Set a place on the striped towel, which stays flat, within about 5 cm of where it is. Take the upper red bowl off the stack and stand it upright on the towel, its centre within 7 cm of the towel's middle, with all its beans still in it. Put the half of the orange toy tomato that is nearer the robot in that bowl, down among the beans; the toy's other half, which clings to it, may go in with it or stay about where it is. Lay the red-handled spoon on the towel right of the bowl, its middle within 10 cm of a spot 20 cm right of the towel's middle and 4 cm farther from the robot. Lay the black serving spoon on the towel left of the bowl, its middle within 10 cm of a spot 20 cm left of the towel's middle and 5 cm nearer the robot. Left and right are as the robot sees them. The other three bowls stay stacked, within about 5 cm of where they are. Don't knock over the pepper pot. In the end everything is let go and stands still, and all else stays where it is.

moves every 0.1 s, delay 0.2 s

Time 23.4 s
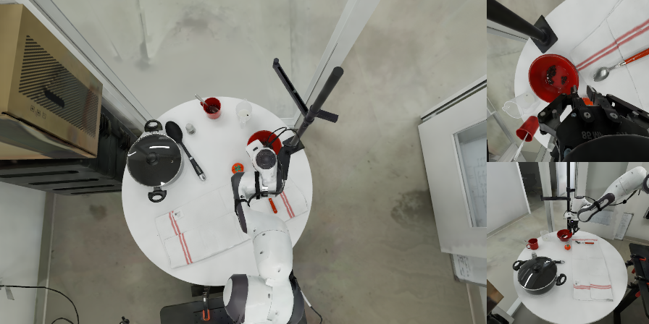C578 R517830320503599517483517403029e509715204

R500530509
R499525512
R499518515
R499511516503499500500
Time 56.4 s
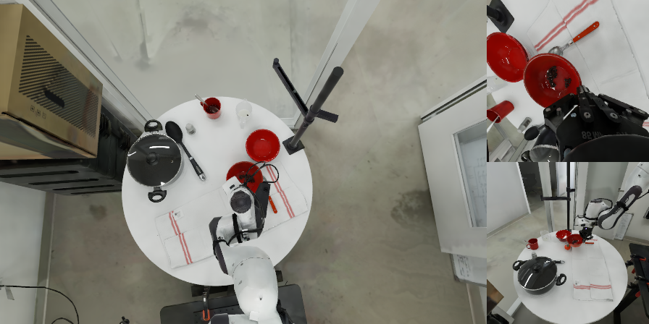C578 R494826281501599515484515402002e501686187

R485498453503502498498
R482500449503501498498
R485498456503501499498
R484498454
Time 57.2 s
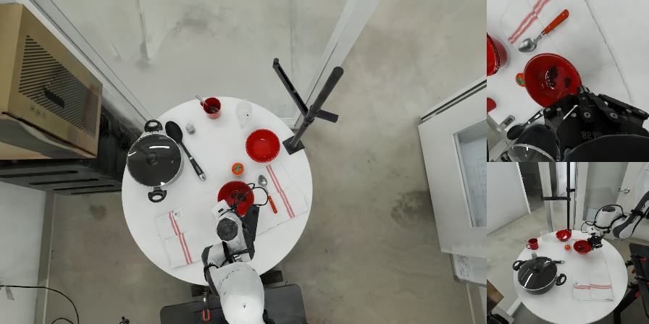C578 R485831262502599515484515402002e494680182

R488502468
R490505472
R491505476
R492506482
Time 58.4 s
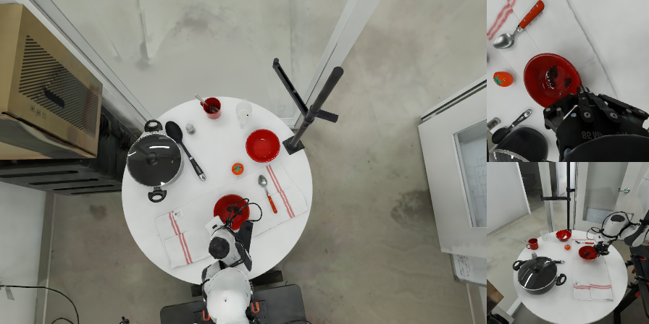C578 R480839247504599515484516403002e485681184

R494502497502500502524
R494501496502500502525
R495501495502500502524
R495501495502501502519
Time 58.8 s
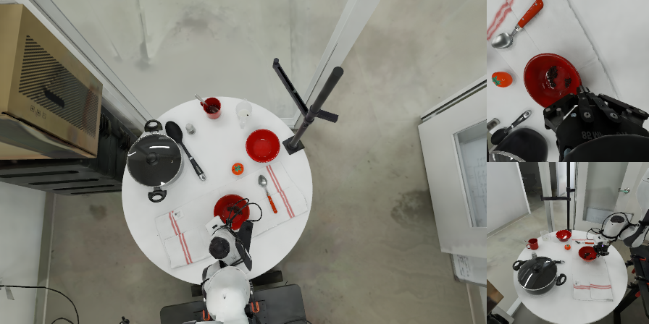C578 R480840247504599516484516403002e484682185

R496502494501501502510
R497501494
R498500495
R499499496
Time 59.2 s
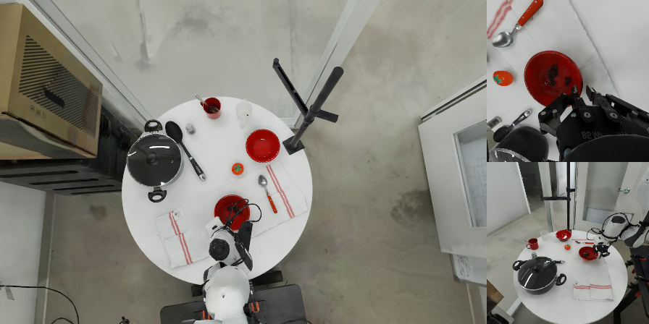C578 R479840248503598517484518403027e483682186

R500499498
R501498499
R501498500
R501498500
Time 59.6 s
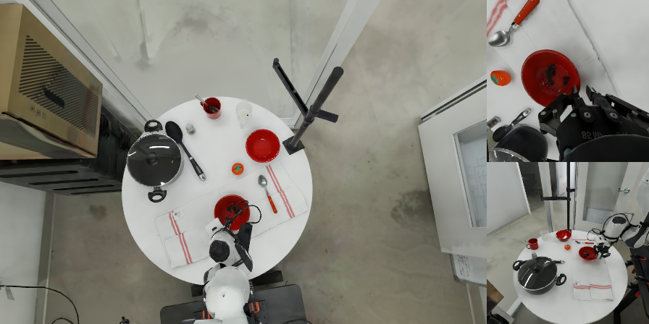C578 R478841246502598517483517403027e483682186

R501498500
R501498500
R501498500
R501498500
R501498500
R501498500
R501498500
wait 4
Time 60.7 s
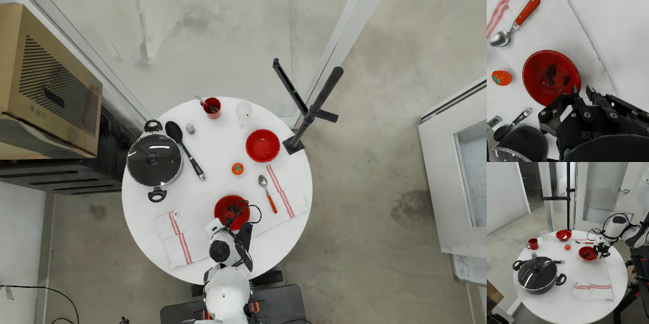C578 R478840246502598517483518403027e484682185

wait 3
R500488501499498499500
R500476503
R503475517498494499511
R507479530497490498512
R510486541496488498509
R509494549496487499511
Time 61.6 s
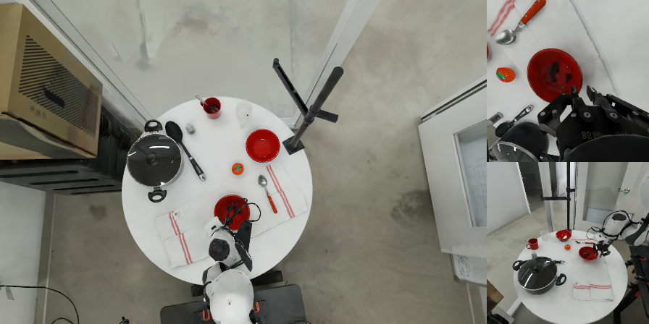C578 R478836248502599517486517402034e488679182

R505500553495487500510
R502505554495487501508
R497510541495491502500
R496513542495490503510
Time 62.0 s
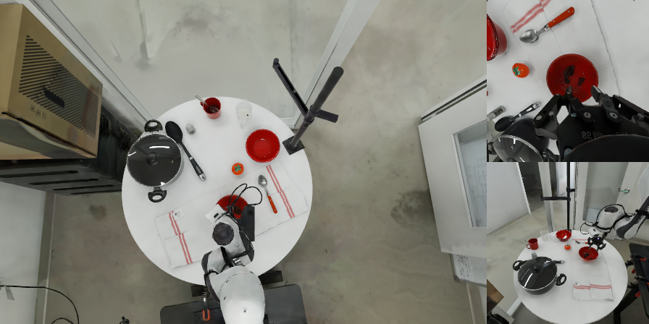C578 R483829260503599515500515401049e495679181

R496513544495489503510
R497511551494488502508
R496511541495491503500
R495513544495491503510
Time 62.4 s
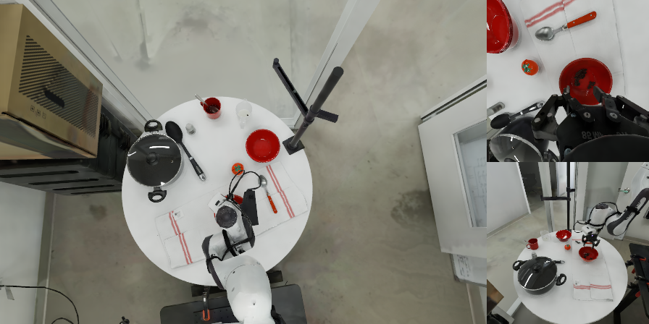C578 R485829271503599513512512401059e499683185

R494515545495490503510
R495515551494488503508
R493515541495492504500
R493518543495491504508
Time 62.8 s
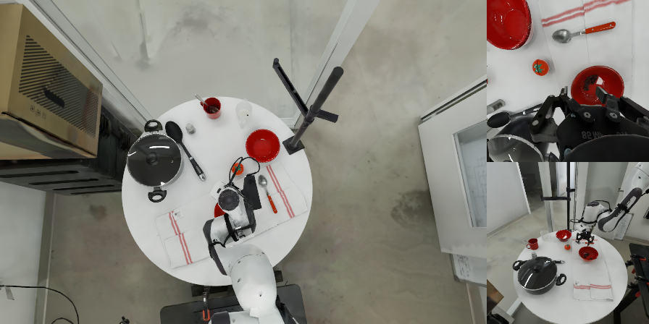C578 R488828282504599510522509403069e502689189

R494520545495490504508
R495521550494489504506
R493520541495492505500
R492522541495492505507
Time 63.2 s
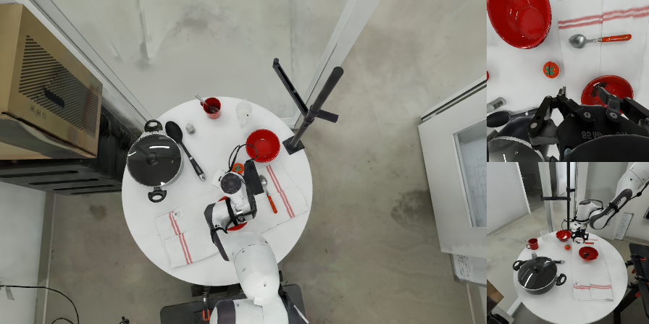C578 R490829293504600507532506406077e504696195

R490523538495492504507
R490522537495492504506
R488522535495492504500
R487521530496494504500
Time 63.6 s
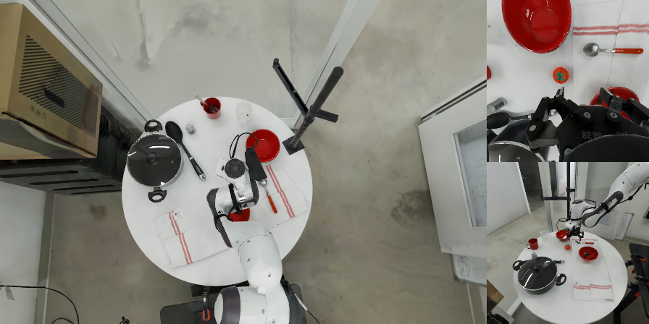C578 R492831304503600505541503409084e505704200

R487520526496495504500
R486519521496496504500
R486518518496497504500
R486517515497497505500
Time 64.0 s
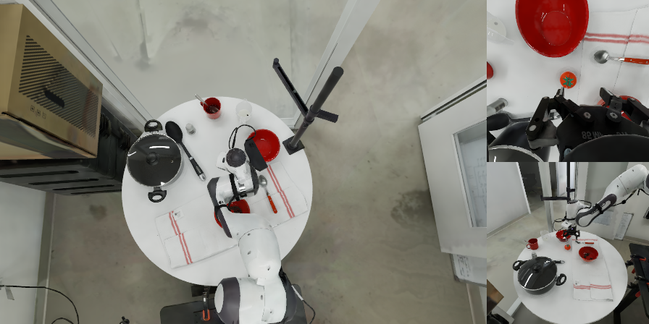C578 R493832311504600503547501412084e504712204

R486517514497497505500
R486517513497497504500
R486517511496498504500
R485516508497498504500
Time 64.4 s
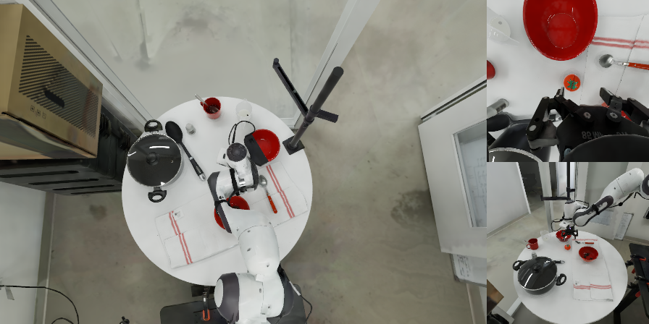C578 R494833315504600503549501413084e503717206

R484515506497499504500
R484515503497499504500
R485514501497500504500
R485514501497500504500
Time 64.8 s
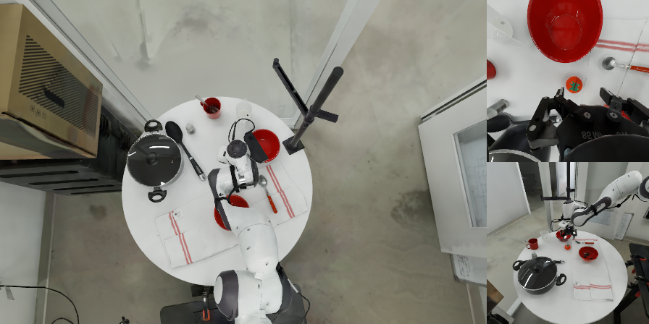C578 R494834317504600502551500414084e503720207

R485514500497500504500
R487512501498500504500
R491509502
R497504502
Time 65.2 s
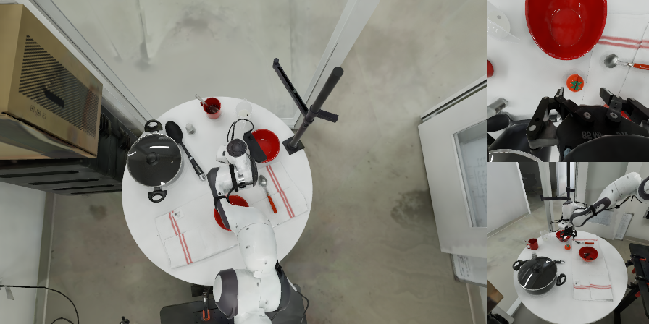C578 R492836317501600500551500414084e502722208

hold
R502497501
R502497500
R501498499
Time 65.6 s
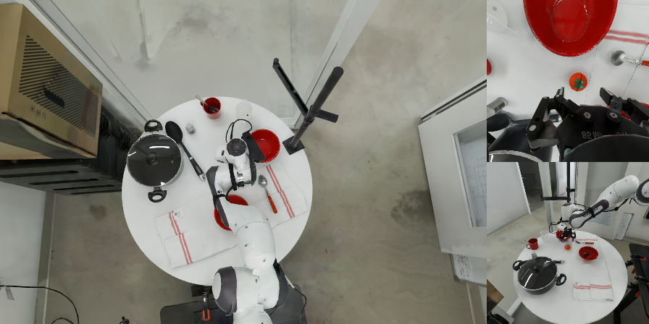C578 R490838318499600500551500414084e501724209

R500499498
R500499497
R500499497
R500499497
R500499497
R500499497
R500499497
R500499498
R500499498
R500498499
R501498499
R501498499
R501498500
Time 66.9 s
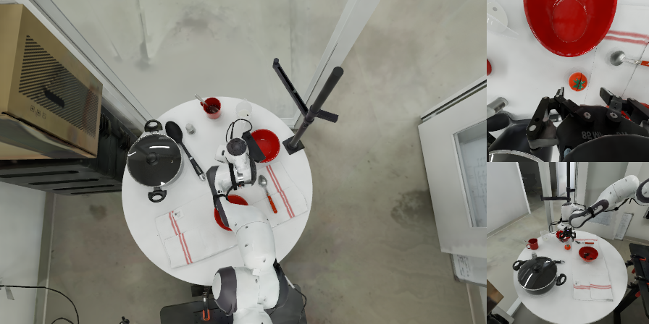C578 R490838318499600499551500414084e501724209

hold
hold
hold
hold
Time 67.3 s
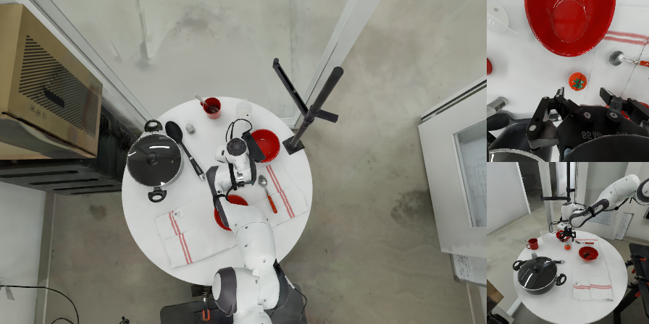C578 R490837317500600500551500414084e501724209

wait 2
R498512501500503500500
R497523502500506500500
R497535502501506500500
R497545504501505500500
R496547507502503500500
R497545510502502499500
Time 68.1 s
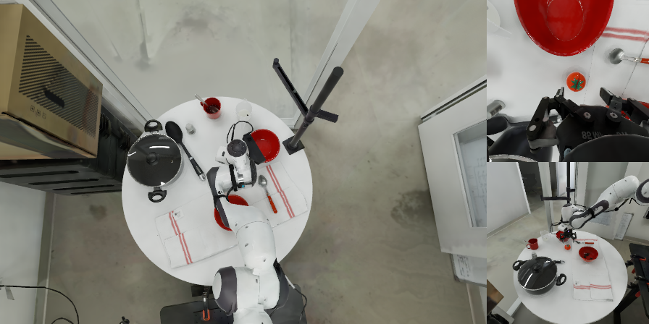C578 R490840316499600498549499413084e501725209

R497532513503502499500
R498520515503502499500
R499511515503502499500
R500507515503502499500
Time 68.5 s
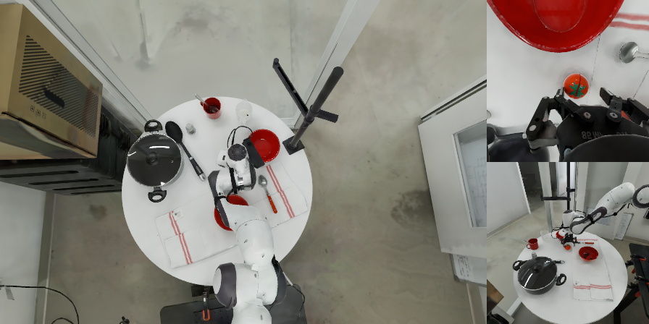C578 R489852314499600497548498412084e501731210

R500506513503502499460
R499508512502501499460
R499508510502501499460
R500506509502501499460
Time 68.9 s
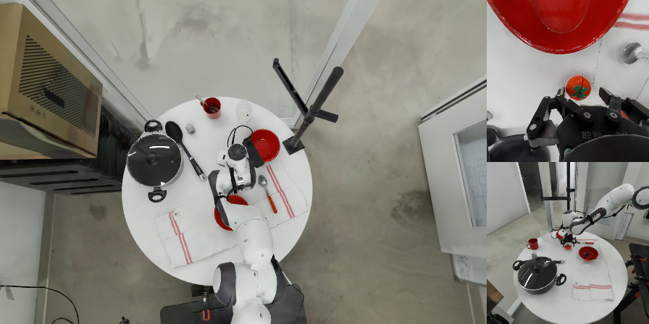C578 R489852315499600498547499412076e500733211

R501502507502501499460
R502502504501500499460
R502502502501500500460
R502502500500500500460
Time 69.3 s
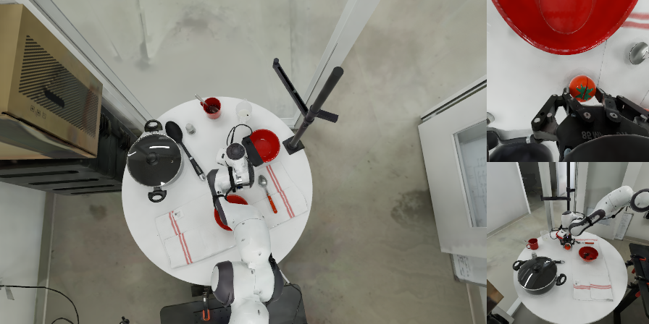C578 R489853317500600499547500411059e499735211

R502502499
R502502499
R501502499
R501502499
R501492496
R501483494
R501470490
R501456486
R501451483
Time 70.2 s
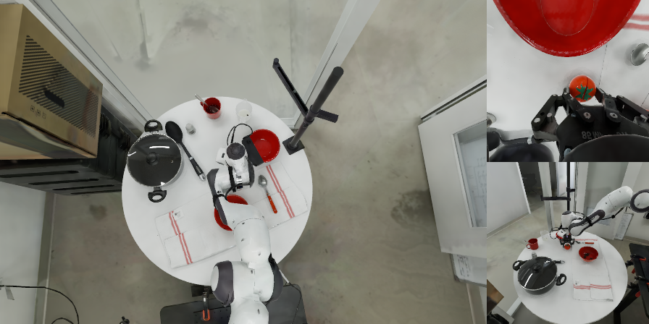C578 R489853318500600500546500411059e499735211

R500450481
R498461480
R497473480
R496482480
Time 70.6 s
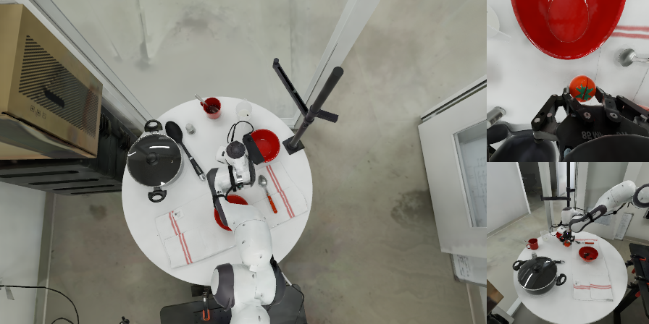C578 R490846319501600502546501411059e500729210

R496486482
R496487484
R496485486
R497486488
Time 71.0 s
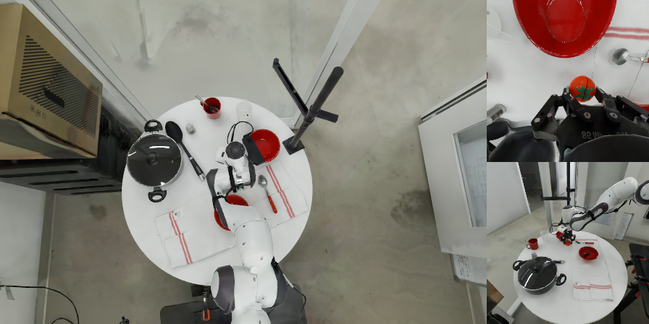C578 R490842317501600501546501411059e500725209

R496490488
R496497488
R496503490
R497506494
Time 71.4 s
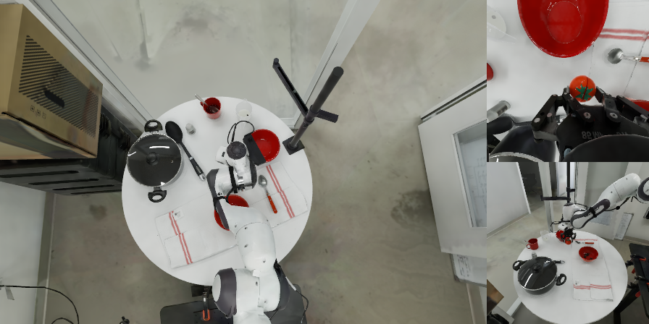C578 R490838316500600501546501411059e502721208

R498505498
R500503501
R501501503
R501501504
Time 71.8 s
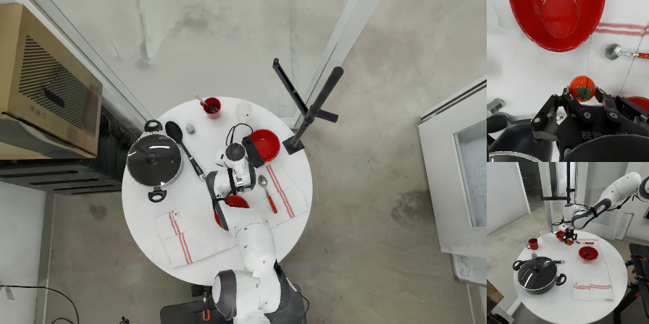C578 R489839313500600499547500412059e502720208

R501501504
R501501504
R501501504
R501501504
R500501503
R500502502
R500503501
R499503501
